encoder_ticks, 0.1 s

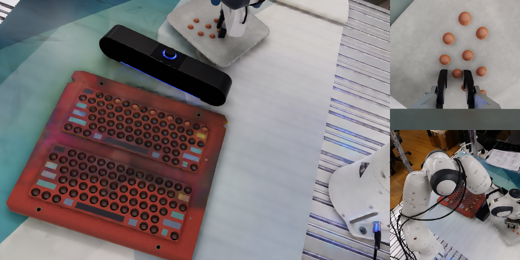R joints -27 25 -8 -132 9 157 -22, 420 -308 18, 0 1 -100, 41 -91 -1, 24. Camera 385 415 733, 1 -50 -87, -93 -31 18
1743,2331,1952,543,2153,3834,1794,24

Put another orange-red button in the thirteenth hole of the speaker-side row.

1740,2337,1954,549,2153,3835,1792,23
